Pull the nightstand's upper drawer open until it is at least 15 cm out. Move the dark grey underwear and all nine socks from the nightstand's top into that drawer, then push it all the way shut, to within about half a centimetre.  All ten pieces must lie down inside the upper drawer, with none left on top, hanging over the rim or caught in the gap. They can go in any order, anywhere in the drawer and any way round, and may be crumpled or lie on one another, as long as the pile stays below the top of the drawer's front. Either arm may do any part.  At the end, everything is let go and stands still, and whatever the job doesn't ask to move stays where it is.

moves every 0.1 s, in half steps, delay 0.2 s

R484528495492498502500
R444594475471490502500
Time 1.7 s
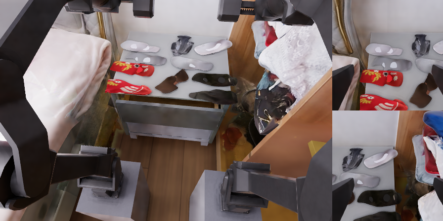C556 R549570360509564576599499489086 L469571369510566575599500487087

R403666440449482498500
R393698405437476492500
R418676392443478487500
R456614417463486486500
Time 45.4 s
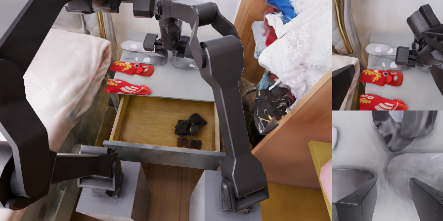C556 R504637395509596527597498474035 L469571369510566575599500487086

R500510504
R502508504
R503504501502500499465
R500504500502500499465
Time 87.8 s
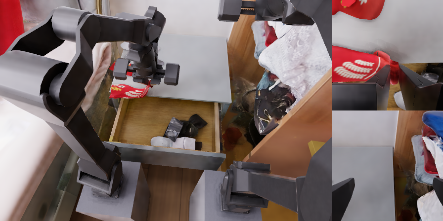C556 R550570360510564576599499488086 L484626354504597524599499484007

L507422415492514498493
L502438427495512498493
L497462452497508499493
L499486480
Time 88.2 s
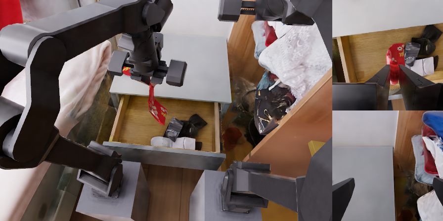C556 R550570360510564576599499488086 L486609339508598519596497474007

L500498496
hold
hold
hold
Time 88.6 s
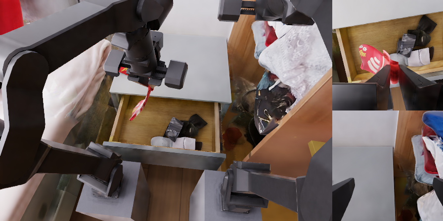C556 R550570360510564576599499488086 L486606335509598518596497471007

hold
hold
hold
hold
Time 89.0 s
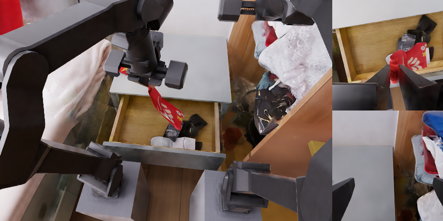C556 R550570360510564576599499488086 L486606335509598518596497471007

hold
hold
hold
hold
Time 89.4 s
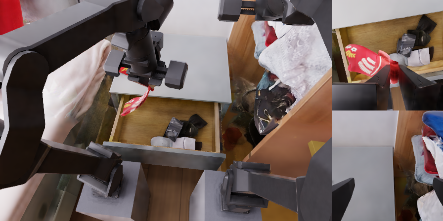C556 R550570360510564576599499488086 L486606335509598518596497471007

hold
L501508506498500501493
L507536521495498503493
L513574538489500506493
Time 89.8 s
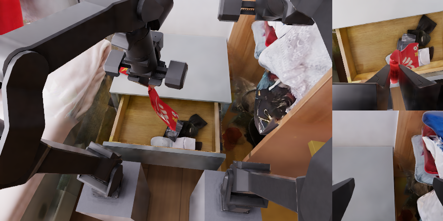C556 R550570360510564576599499488086 L486606335508598518596497471007

L514608544485500506493
L509630543481500508493
L503644532481500508494
L498644517481500508494
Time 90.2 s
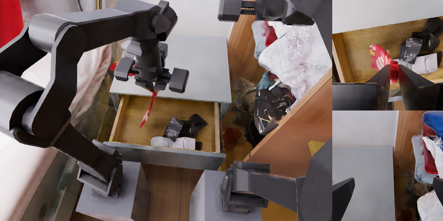C556 R550570360510564576599499488086 L488622342505599510596498472007

L492632502483500507494
L491604496487500505494
L494564494492500502494
L498526496
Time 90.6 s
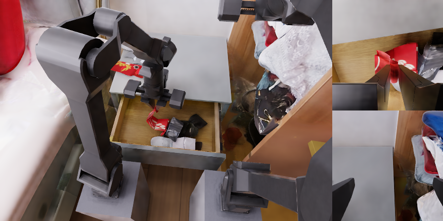C556 R550570360510564576599499488086 L487649344500600498596500472007

L499506498
hold
hold
hold
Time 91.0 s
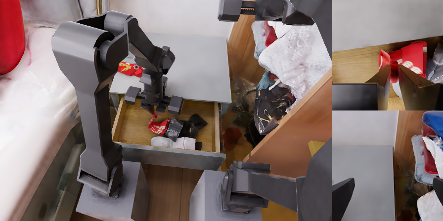C556 R550570360510564576599499488086 L486655343499600495596500473007

hold
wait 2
L500500500500500500528
L500500500500500500528
L500500500500500500523
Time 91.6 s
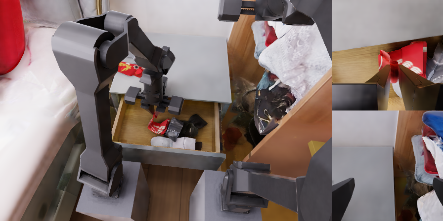C556 R550570360510564576599499488086 L486655343499600495596500472009

hold
hold
hold
hold
